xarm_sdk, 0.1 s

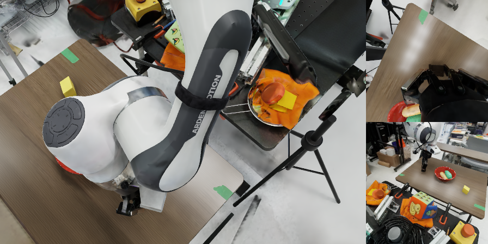R 591 196 -11, -14 17 -98, 83 56 -2, 43. Camera 639 383 686, -29 -33 -90, -73 68 -2
arm.set_servo_cartesian([591.2, 196.1, -10.6, -178.9, -12.3, 123.7])
arm.set_gripper_position(411)

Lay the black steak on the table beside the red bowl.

arm.set_servo_cartesian([596.0, 202.4, -22.6, -179.7, -12.9, 124.5])
arm.set_gripper_position(23)
